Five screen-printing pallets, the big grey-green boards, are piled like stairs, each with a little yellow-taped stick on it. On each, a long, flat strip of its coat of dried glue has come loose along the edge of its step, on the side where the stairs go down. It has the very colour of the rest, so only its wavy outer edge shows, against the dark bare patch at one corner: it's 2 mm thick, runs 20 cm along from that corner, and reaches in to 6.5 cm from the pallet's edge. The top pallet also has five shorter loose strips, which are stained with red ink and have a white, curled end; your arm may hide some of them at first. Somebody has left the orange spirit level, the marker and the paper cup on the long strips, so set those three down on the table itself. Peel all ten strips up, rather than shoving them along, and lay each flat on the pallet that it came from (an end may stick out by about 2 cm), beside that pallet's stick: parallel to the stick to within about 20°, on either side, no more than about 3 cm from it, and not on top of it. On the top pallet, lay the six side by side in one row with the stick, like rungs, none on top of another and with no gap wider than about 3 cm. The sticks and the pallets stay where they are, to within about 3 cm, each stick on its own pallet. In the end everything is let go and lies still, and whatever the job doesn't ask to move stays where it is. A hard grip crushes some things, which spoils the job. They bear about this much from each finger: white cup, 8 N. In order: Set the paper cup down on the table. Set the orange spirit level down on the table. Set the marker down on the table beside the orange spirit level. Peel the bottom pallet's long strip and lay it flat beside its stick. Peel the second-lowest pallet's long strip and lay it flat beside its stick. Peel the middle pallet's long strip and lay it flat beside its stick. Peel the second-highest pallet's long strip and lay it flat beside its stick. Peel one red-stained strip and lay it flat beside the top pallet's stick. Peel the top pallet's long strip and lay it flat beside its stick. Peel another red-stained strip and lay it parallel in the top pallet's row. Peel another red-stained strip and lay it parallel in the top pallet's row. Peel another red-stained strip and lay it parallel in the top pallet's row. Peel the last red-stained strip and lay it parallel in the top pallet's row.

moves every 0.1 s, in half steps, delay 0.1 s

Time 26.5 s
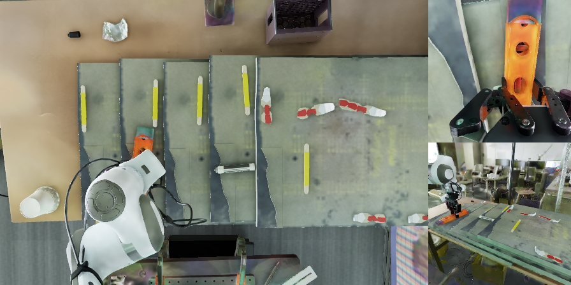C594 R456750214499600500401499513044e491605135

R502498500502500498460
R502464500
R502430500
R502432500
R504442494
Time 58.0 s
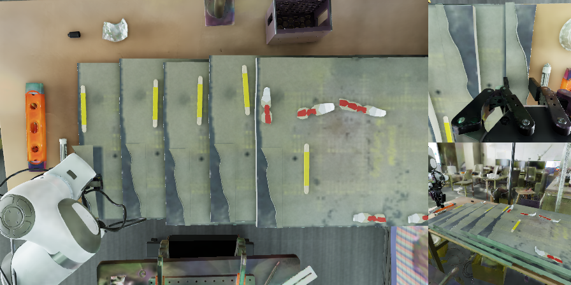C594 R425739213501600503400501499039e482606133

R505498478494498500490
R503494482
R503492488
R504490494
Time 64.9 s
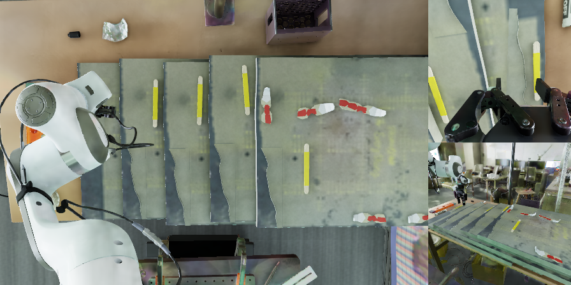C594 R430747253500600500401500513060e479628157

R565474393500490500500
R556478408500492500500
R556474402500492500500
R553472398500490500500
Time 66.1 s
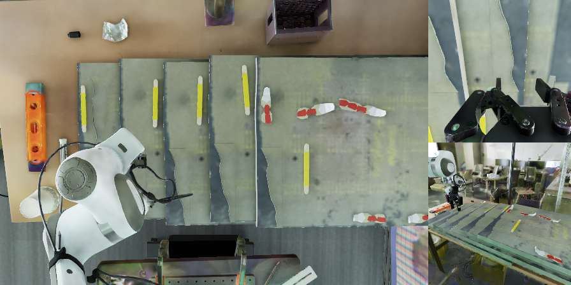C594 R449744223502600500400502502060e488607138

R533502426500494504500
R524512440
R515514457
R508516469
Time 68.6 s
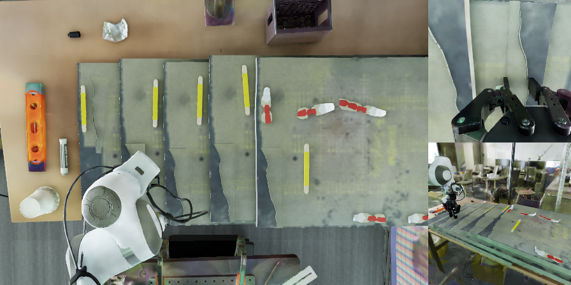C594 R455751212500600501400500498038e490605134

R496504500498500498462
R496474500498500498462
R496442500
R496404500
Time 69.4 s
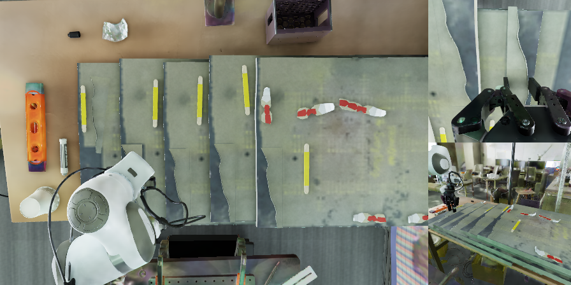C594 R455738212502600500400502498038e492601127

R496480498
R496490498
R496492498
R496490500
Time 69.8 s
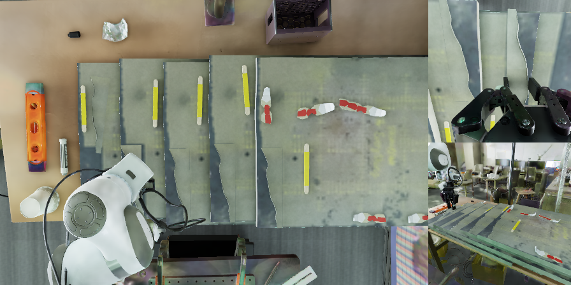C594 R455735212502600500400502498038e492600124

R498490500
R500490502
R500492502
R502496502
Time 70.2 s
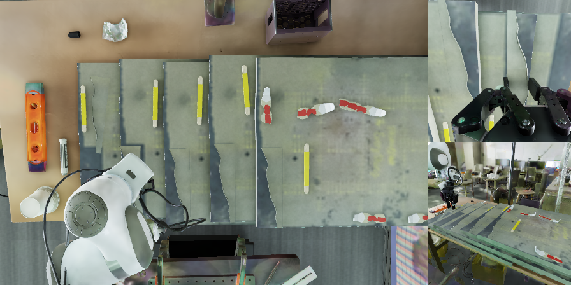C594 R454735212500600500400500498038e493600124

hold
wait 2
R502502530500502500490
R504504560500504502490
R502504564
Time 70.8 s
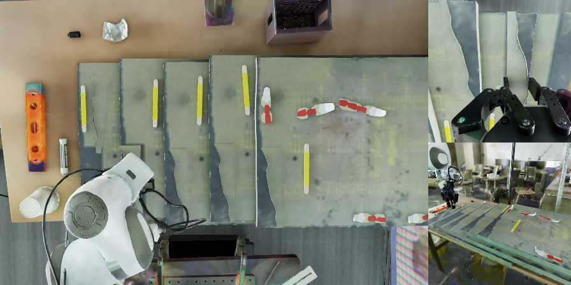C594 R455734212500600500400500498038e493600124

R502512584500504500490
R500518594498504500490
R499520608498506500490
R500520592
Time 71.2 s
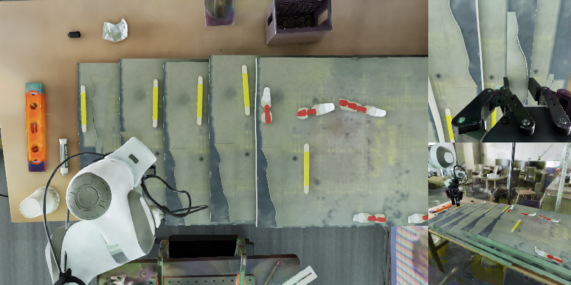C594 R455732222499600501400499501038e493602129

R500522596
R501522600498504498490
R501522610500504496490
R502522594
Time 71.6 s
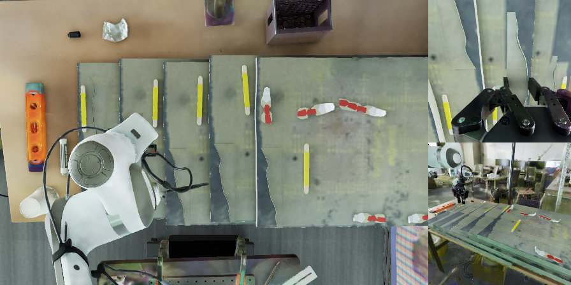C594 R455732235498600500400498504038e492607138

R505524598500504496490
R505526602500504496490
R507526610500504496490
R507548608500504494490
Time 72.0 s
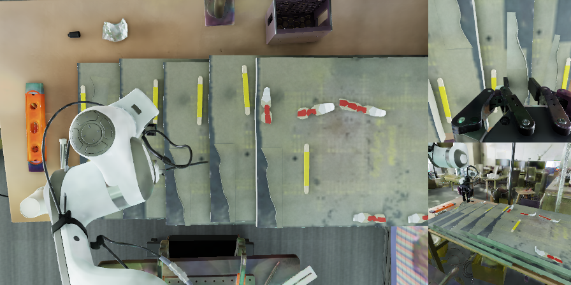C594 R455733245498600500400498506038e491612145

R506566596500504494490
R505568574500502494490
R503574552500502494490
R504570536
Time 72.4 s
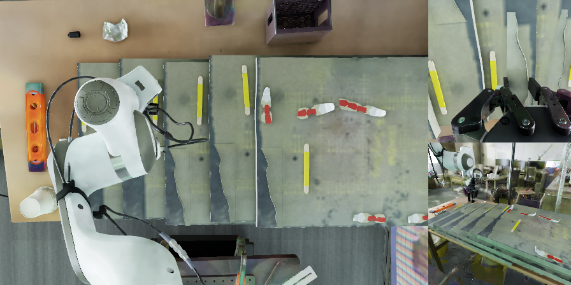C594 R456738256497600500400497508038e490619153

R504564526500500494490
R505556522502500494490
R505548522504500494490
R505542522506500494490
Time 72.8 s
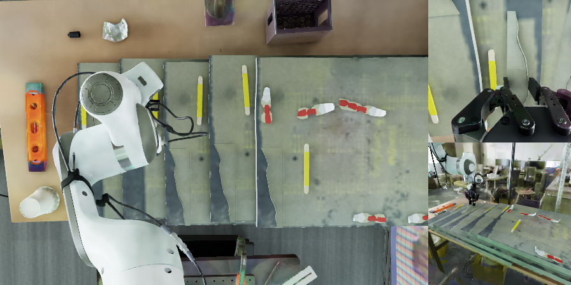C594 R456745257498600498400498508038e489624157

R503538522506500496490
R503536522506500496490
R503534522506500496490
R503534522506500496490
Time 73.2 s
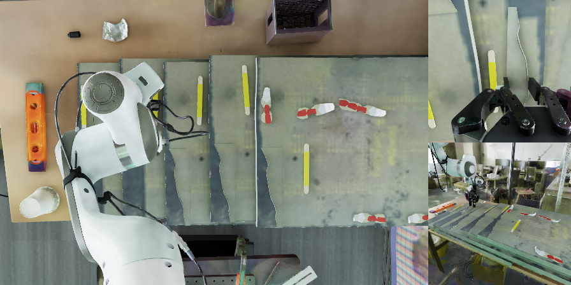C594 R456747257498600497400498508038e489625158

R503534522506500496490
R503534520506500496490
R505532520506500496490
R505532520508500495490
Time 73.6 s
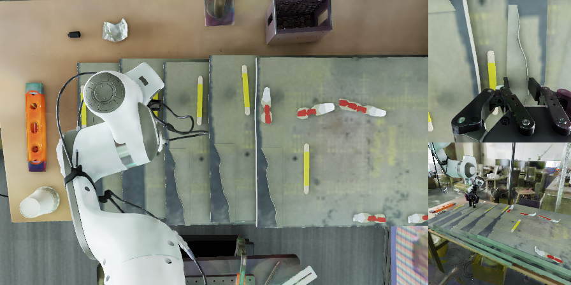C594 R456749257498600497400498508038e489626159

R505528522508500495490
R505526520506500496490
R505524518506500494490
R505524518506500494490
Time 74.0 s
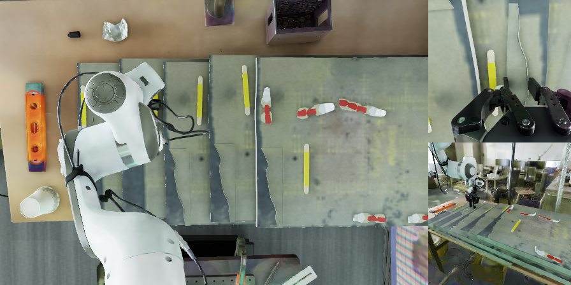C594 R456750258498600498400498508038e489626159

R505524518506500494490
R501522516506500496490
R499516512
R499512508
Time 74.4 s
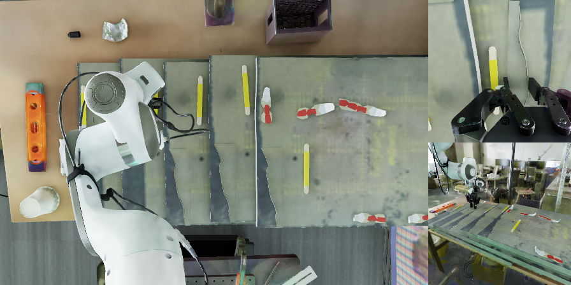C594 R456751259499600500400499507038e488627160

R498512504
R500512502
R500512502
R500504502500502500514
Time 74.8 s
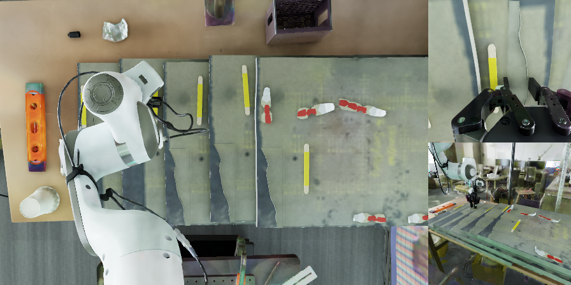C594 R456751260500600500400500507038e488627160

R500496500500502500510
R502468498500502500510
R504438494
R514424469498498500512
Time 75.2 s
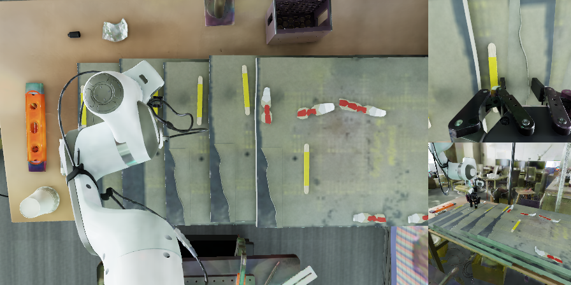C594 R456750261500600501400499508048e488626159

R528414440498498498512
R542428407496496498509
R554442382494494498500
R560456372494494500500
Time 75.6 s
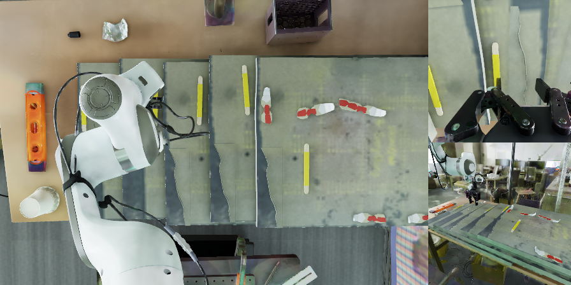C594 R458743258500600502400500508060e489622155

R561464370496492500500
R560468372498492502500
R555470370498492502500
R539472397498494504500
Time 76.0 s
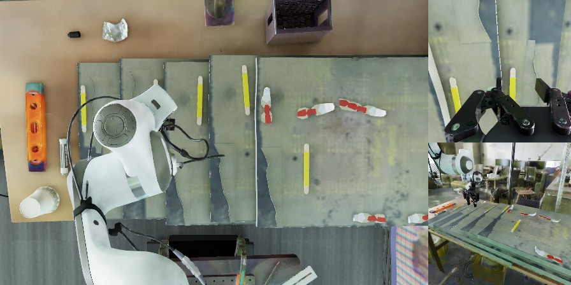C594 R466741245502600500400502506060e492613147

R539470397500494504500
R539470395500494504500
R544470385500492504500
R534472406500494504500
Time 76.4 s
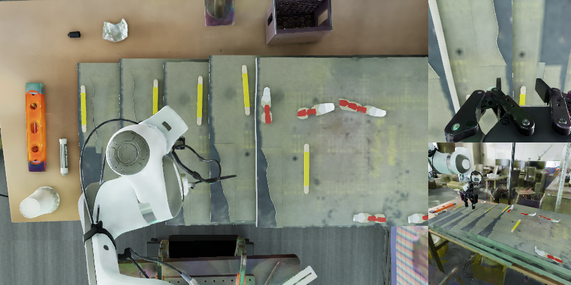C594 R472740234502600500400502504060e495607139

R538470401500494506500
R539472399500494506500
R543474393500494504500
R543486395500494504500
